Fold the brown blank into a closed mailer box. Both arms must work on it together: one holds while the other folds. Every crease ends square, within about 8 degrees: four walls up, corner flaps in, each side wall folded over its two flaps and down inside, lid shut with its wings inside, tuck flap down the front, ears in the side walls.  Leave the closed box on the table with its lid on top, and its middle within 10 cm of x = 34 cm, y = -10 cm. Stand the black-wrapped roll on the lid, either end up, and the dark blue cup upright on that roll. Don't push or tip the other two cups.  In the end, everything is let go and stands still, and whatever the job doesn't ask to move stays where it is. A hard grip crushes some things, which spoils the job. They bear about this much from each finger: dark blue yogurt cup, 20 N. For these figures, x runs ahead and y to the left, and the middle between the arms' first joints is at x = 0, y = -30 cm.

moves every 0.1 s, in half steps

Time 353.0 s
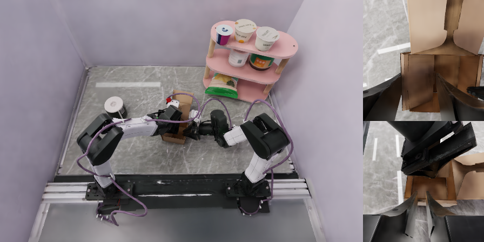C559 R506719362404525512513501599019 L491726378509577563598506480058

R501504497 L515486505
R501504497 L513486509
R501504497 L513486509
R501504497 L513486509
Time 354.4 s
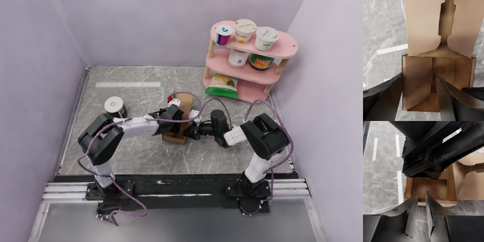C559 R506719362404525512513501599019 L493725379508576564598505481058

R501504497 L496508500499502498489
R501504497 L491516501499502498489
R501504497 L487524501499502498482
R499504498 L487530499498504497489
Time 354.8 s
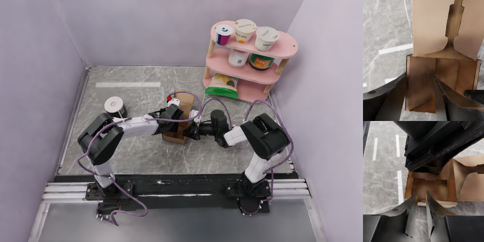C559 R506719362404525512513501599019 L491725380507576565598506482042

R500504500 L489530498498504497492
L491530494498506497487
L488530496496506498488
L486532497496506498491
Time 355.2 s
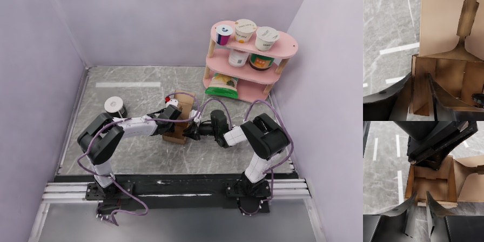C559 R506719362404525512513502599019 L489727380507576565598507482027

L494528494497506495500
L492526495498504497495
L494526494498504497495
L494524494
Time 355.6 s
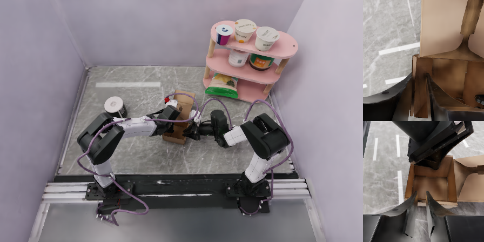C559 R506719362404525512513502599019 L489728380508576565598506481023

L494522494
L492520495496504498490
L490522495496504498490
L492518495496504498492
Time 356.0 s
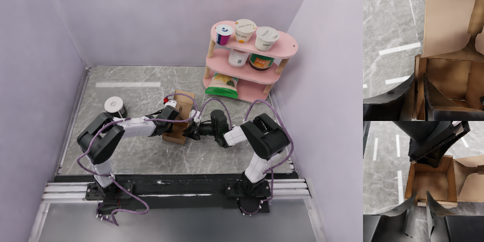C559 R506719362404525512513502599019 L488729381508576565598506481013

L498514494
L497512495
L498512494
L497512495497502499487
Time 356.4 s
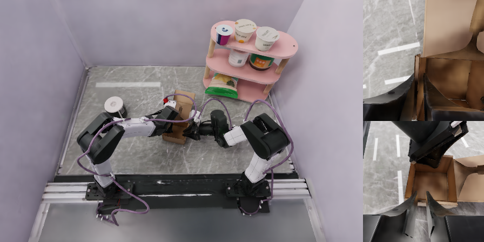C559 R506719362404525512513502599018 L488729380508576565598505481010

L498510494497502499487
R500504500 L500506496497502499492
L498506497497500499494
L498506497497500499494
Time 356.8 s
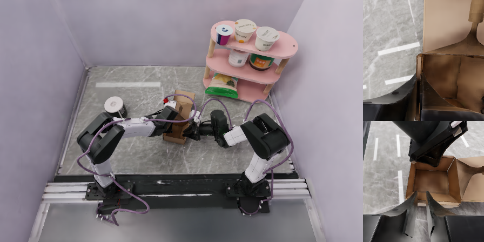C559 R506719362404526512513502599018 L488730380509576564598505480006

L498506497500500500494
L500506496
L500506496
L498506497
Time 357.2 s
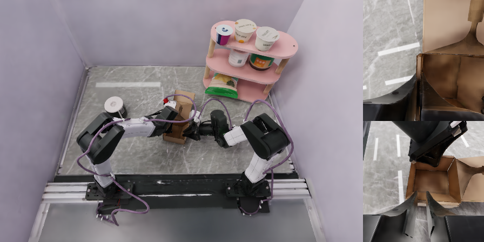C559 R506719362404526512513502599018 L488730380510576565598505479006

L496506498
L496506498
L496506498
L496506498
L496506498
L496506498
L498506497
L498506497
L496506498
L496506498
L496506498
L498506497
L496506498
L496506498
L496506498
L498506497
R499498503 L498506497
R499496503503500501500 L498506497
R499492503 L496506498
R498490504504500502500 L496506498
R498486504 L496506498
R498484504507500503500 L496506498
R498484504507500503500 L496506498
R498484504507500503500 L498506497
R498484504507500503500 L498506497
R498484504507500503500 L498506497
R498484504507500503500 L496506498
R499486506507500503500 L496506498
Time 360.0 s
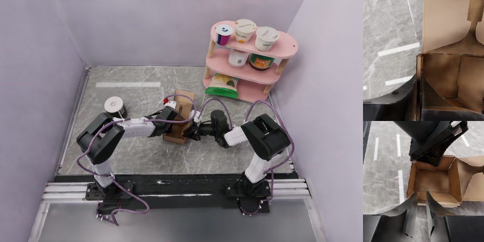C559 R506719361404526511513503599018 L488730380510576565598505479006

R497486507507500503500 L496506498
R495486508507500503500 L496506498
R495486508507500503500 L496506498
R495488508507500503500 L498506497
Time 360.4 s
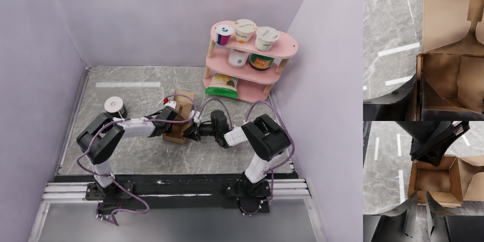C559 R506720361404526511512503599018 L488730380510576565598505479006

R496488509507500503500 L498506497
R496488509507502503500 L498506497
R496488509507502503500 L496506498
R496488509507502503500 L496506498
R499488510505502504500 L496506498
R498484511508502505500 L496506498
R498482511508502505500 L498506497
R498478511508502505500 L498506497
R498474511509500506500 L498506497
R498472511510500505500 L496506498
R498470511512500507500 L496506498
R498474511509500506500 L496506498
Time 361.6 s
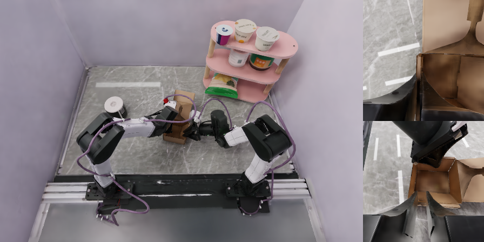C559 R506718361404526511512502599018 L488730380510575565598505479006

R496478509509500506500 L495506496
R496480509508500505500 L498506497
R498480508508500505500 L498506497
R498480508508500505500 L497506495
R498480508508500505500 L496506498
R498482508508500505500 L495506496
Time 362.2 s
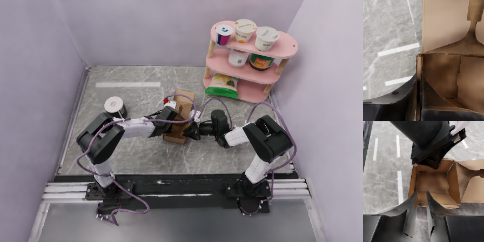C559 R506717361404525512512500599018 L488730380510575565598505479006

R498486508505500504500 L495506496
R500490507 L497506495
R499494506 L497506495
R500496504 L495506496
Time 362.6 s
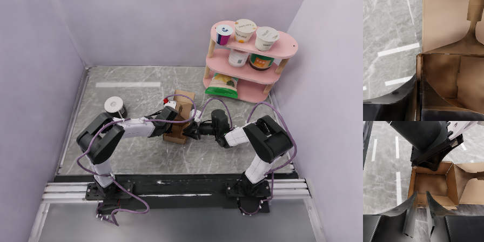C559 R506716362404523512512499599018 L488730380510575565598505479006

R499496503 L495506496
L495506496
L497506495
L497506495
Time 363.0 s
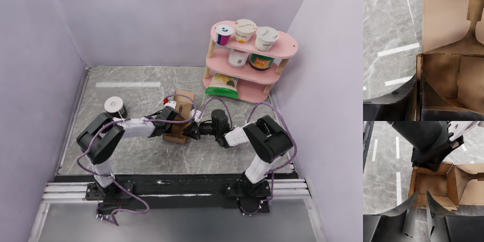C559 R506716362403523512512499599018 L488730380510575565598505479006

L495506496
L495506496
L495506496
L497506495
L495506496
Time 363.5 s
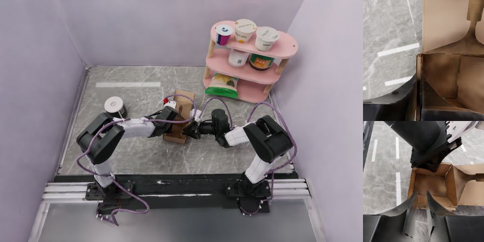C559 R506715362403523512512498599018 L488730380510575565598505479006

L495506496
L495506496
R499484498 L498504497
R500466500 L499502498
R511456498499504498500 L499502498496498500514
R521454496496504498500 L497502499496498500509
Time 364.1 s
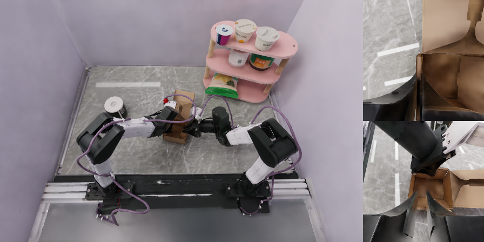C559 R506709363403521513512496599018 L488730380511576565598504479011

R535474492491508494500 L499502498497498502523
R538494490486508493500 L497496499499498503513
R536506486486506493500 L497492502501498502511
R525514487487502494500 L496490505
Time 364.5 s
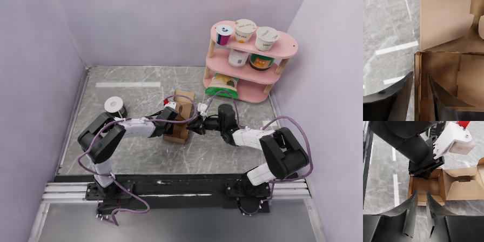C559 R511704363404522517517497599018 L488731379511577563598504479029

R523516483487502494508 L496490505
R520516483488502493508 L499490506
R523512483490502495506 L500488507
R523510483491502494500 L503486508
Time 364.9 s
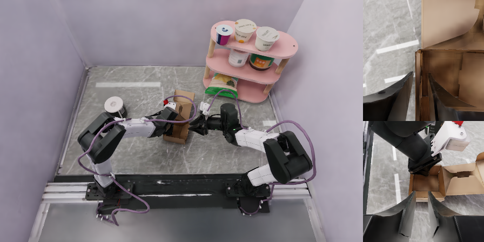C559 R513703363404523518518499598026 L488732379510578562598504479029

R524512485491502494500 L503486508
R521516484491502494500 L504486510
R515516483492500495500 L504486510
R509518485492500495500 L504488507
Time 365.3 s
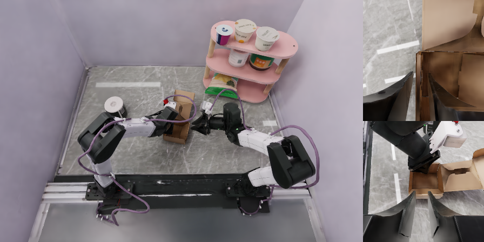C559 R516702363405524519520500598026 L488731380509577563598505480029

R506522484492498495500 L502492503
R505522485492498495500 L501494502
R504520488493498497500 L501496502
R504518488495498496500 L501496502
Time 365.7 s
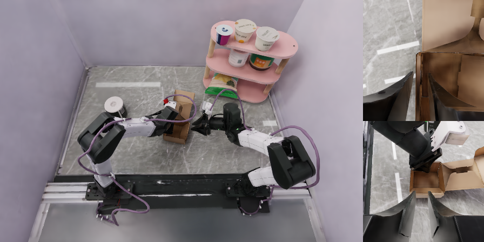C559 R516702362405525519520501598026 L488731380509577563598505480029

R504518491 L502496499
R504516491
R503514493
R501508494
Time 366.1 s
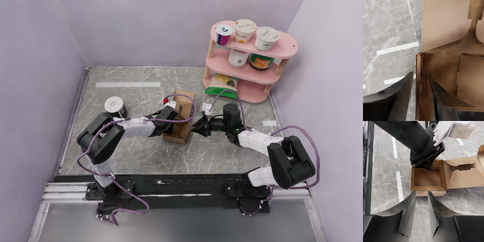C559 R516704361405526518519502598026 L488730380510576564598504480029

R501504497
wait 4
L498492501
L498480501
L500470500
L502460499
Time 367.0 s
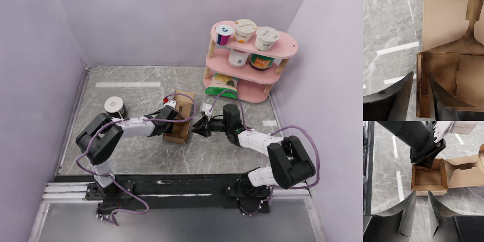C559 R516704361405527518519503598026 L488728380510576564598504480029

L503456501
L497460499
L495460496
L494460494496500505500
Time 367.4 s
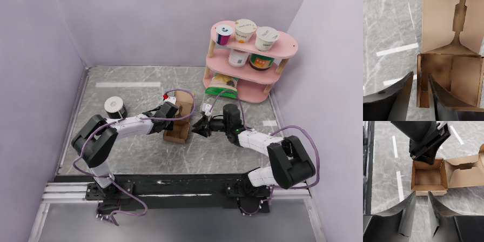C559 R516704361405526518519503598026 L489721381511575565598503480029

L497452495
L495444496
L494442494
L493442493
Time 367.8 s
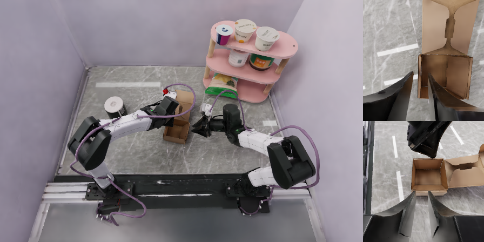C559 R516704361405526518519503598026 L489712381511575565598503480029

R502500503498516497500 L499444513487502506505
R504498507496530493500 L505448535479502508505
R506498510495544492500 L513452551471504511509
R507490515495552492500 L512474552464506514506
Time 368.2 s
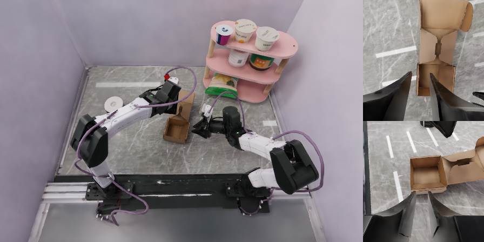C559 R517704360408529527529503596026 L493697390512575565598501482037

R510496520491560489500 L515522538456506531507
R515502524490564488500 L520548528451506543500
R520506523487566487500 L528564525452504552505
R524508523487568487500 L521570522452502559500
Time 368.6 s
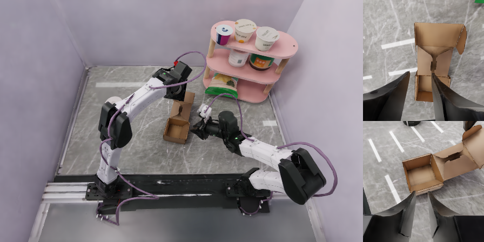C559 R516703360418534545549503587026 L500697403502584555598509482043

R528506525489568486500 L502562496461502551500
R528502525490570488500 L482548471468504539500
R524496530491570489500 L459542448473504532500
R519484533493570493500 L467520459482502521500
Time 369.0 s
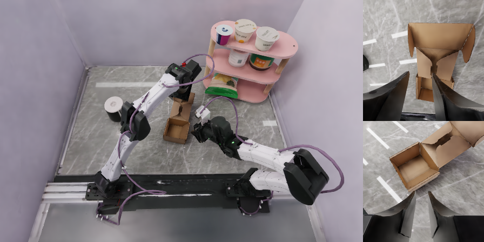C559 R517707360435544561570504572026 L500703404490589545596521480044

R512476537495570496500 L482514476490502514500
R509482537493570497500 L487512480490504511500
R509488532491570496500 L489512483492504510500
R509490530491570496500 L497510488494504506500
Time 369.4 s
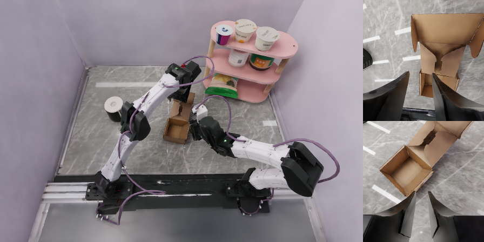C559 R516707362454550573586504551026 L498703401486590542595524479044

R510486527492570498500 L501508494
R511486524492570498500 L502508499
R512488523492570498500 L501508502
R513488520493570497500 L501508502
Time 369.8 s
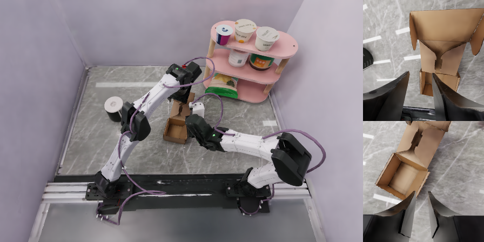C559 R513706365475556579596506526026 L498704401486590542594525478044

R515492516494570494500 L501508502
R518492513493568493500 L501506502
R518492510495568492505 L502506503
R520492509495566492505 L502506503
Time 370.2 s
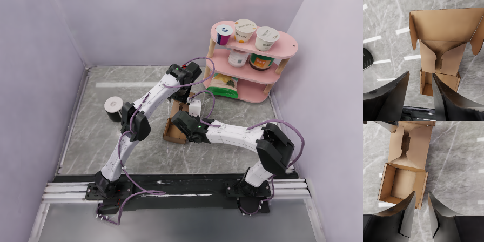C559 R511707367497563578600507498028 L498704401486590542594525477044

R519504504499550491500 L502506503
R518516503504534491500 L502506503
R521512499507520488500 L502504503
R511508502509514492500 L502504503
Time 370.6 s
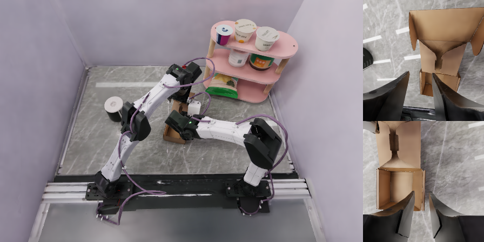C559 R511711367509566575599505484030 L498704401485590541594526477044

R506506506511510491500
R504506507512508492500 L501496502
R504506510512506492500 L501494502
R502504511512506492500 L501494502
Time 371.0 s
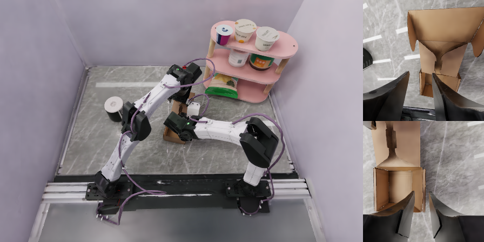C559 R510713367510566574598505482030 L498705401485590541594526477044

R502506511512506492500 L501494502
R503512508512506492500 L500494500
R504508507512506492500 L500494500
R506500506512506492500 L500494500
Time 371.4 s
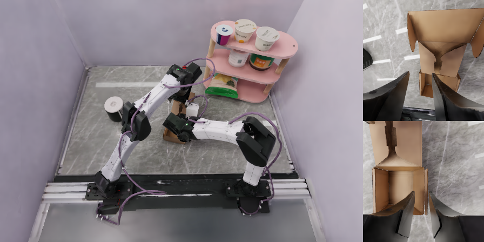C559 R509716368510567574598505482030 L499705401485590541594526477044

R509494506512506492500 L500494500
R509492506513506491500 L498496501
R510490508513504491500 L498496501
R510492508513504491500 L500494500
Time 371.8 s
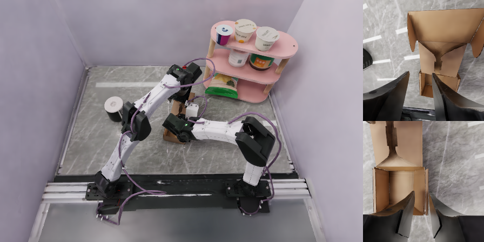C559 R509716368511565575598505482030 L499705401485590541594526477044

R510492505511504491500 L500496500
R510494505507504493500 L500496500
R509496504506504494500 L500496500
R507496503 L500496500
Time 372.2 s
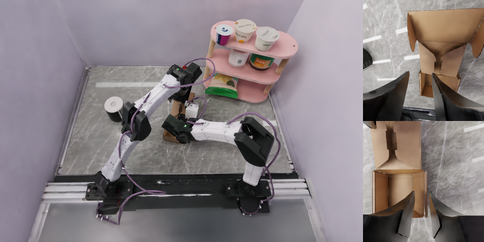C559 R510715368514562577598503480030 L499705401485590541594526477044

R506498501 L500496500
L500496500
L500496500
L502496499
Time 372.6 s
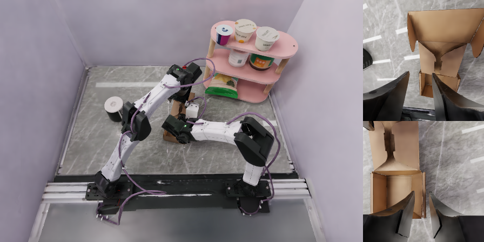C559 R511715368515561578598502480030 L499705401485590541594526477044

hold
L500496500
hold
R496498500 L500496500
R496498500
hold
R496498500
R494514502499500503506
R492528503499500503506
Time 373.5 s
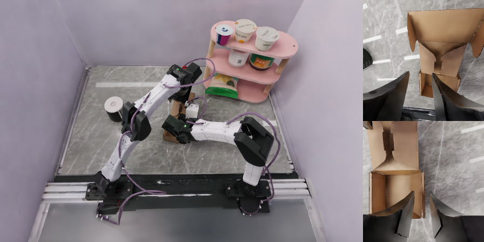C559 R511716368516561577598501480033 L499705401485590541594526477044

R490540504499500503507
R492548503
R496548500
R499546498
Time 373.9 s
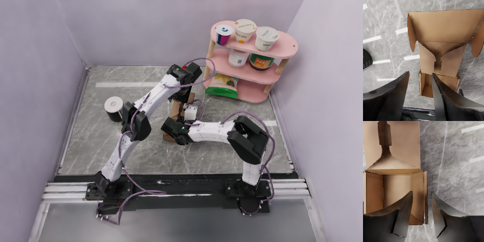C559 R510722369516562577598500480038 L499705401486590542594525477044

R499534498
R499528498
R499526498
R501528497
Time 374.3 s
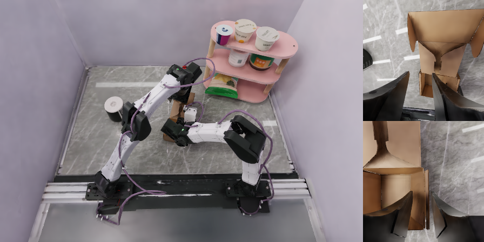C559 R509725369515561577598501480038 L499705401486590542594525477044

R502528496
R502528496
R502524496
R502520496
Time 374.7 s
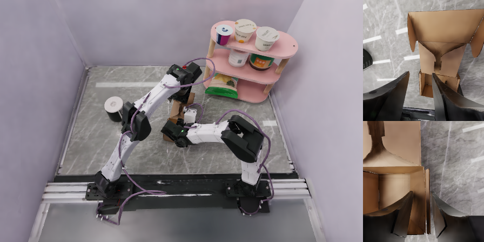C559 R509727369515561577598501480038 L499705401486590542594525477044

R502516496
R504512495499500503492
R504512495498498501492
R506512494498500501489
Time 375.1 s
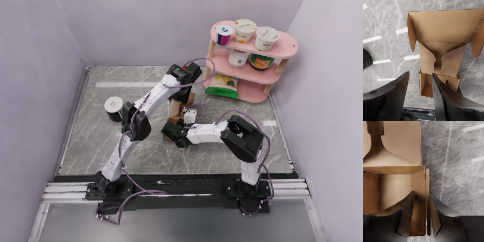C559 R509728369515561578598502480030 L499705401486590541594525477044

R506510494498500501494
R504508495498500501484
R502506496498500501487
R499502498499500503491
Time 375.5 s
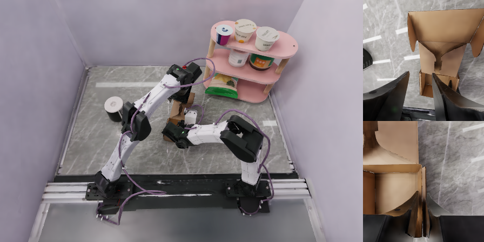C559 R510729369515561577598502480014 L499705401486590541594525477044

hold
hold
hold
hold
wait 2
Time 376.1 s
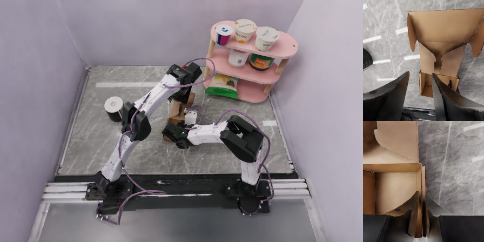C559 R510730368515562577598502480014 L499705401486590541594525477044

R501498502500500500486
R501498502500500500486
R501498502500500500493
R501498502500500500495
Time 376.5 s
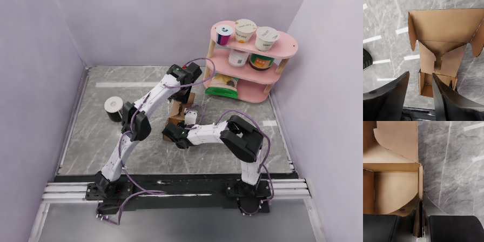C559 R510730369515562577598502480006 L499705401486590541594525477044

R501498502500500500495
R501498502500500500495
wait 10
L501518494
L504534488503502501500
L504544488
L512546492506502498500
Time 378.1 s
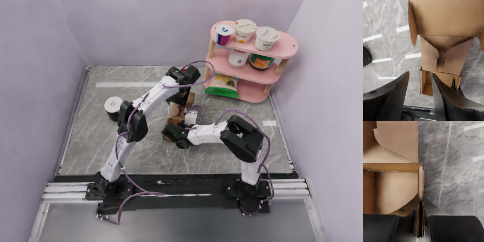C559 R510730369514562577598503480006 L497707398485590540594526477044

L519534504508502497500
L518528505506502498500
L514520507
L509522506
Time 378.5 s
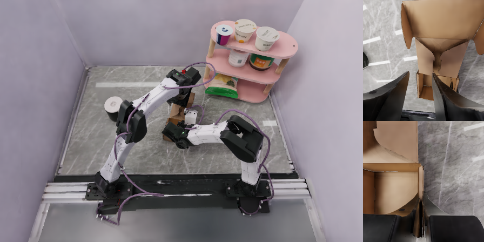C559 R510730368514562577598502480006 L498709399487590542594525477044

L505530504
L503536505
L500542504
L498544508
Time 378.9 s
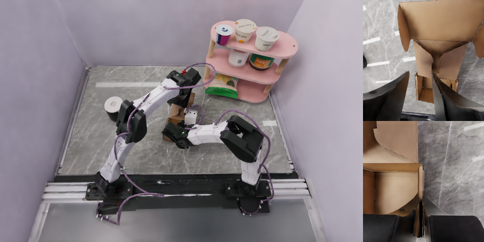C559 R510729368514562577598502480006 L499711399487590543594525477044

L499538506
L497536507
L498536508
L495534508
